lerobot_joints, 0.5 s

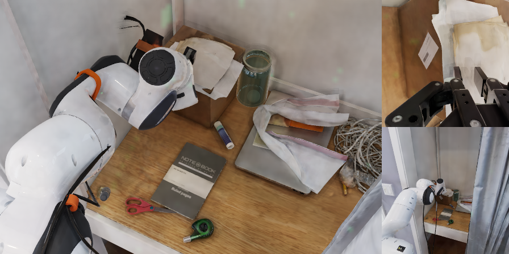R joints 22 58 -1 -64 21 163 80, 857 344 198, 57 35 -74, 76 12 64, 23. Camera 295 -210 1023, 43 41 -80, 69 -73 0
{"j1.pos": 22.1, "j2.pos": 57.8, "j3.pos": -0.6, "j4.pos": -64.0, "j5.pos": 21.3, "j6.pos": 162.5, "j7.pos": 80.4, "grip.pos": 26}

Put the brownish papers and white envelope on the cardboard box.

{"j1.pos": 21.7, "j2.pos": 57.4, "j3.pos": 0.1, "j4.pos": -64.7, "j5.pos": 21.3, "j6.pos": 162.7, "j7.pos": 79.6, "grip.pos": 26}
